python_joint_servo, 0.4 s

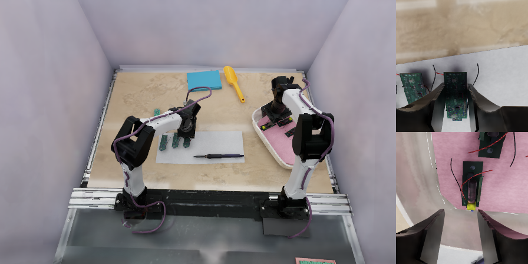R joints 4 115 90 -54 8 63, 408 -269 72, 18 -14 -97, -86 -50 -9, 47. L joints -32 107 68 -31 -9 -26, 325 118 26, 34 -3 -94, -8 -100 1, 28. Camera -163 24 977, 47 4 -88, 5 -100 -2
right.servo_j([0.063, 2.006, 1.566, -0.939, 0.148, 1.106])
right.gripper.move(0.047)
left.servo_j([-0.556, 1.875, 1.184, -0.549, -0.159, -0.452])
left.gripper.move(0.028)

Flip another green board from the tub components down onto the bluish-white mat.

right.servo_j([0.062, 2.003, 1.570, -0.948, 0.143, 1.105])
right.gripper.move(0.048)
left.servo_j([-0.555, 1.867, 1.181, -0.554, -0.160, -0.458])
left.gripper.move(0.010)
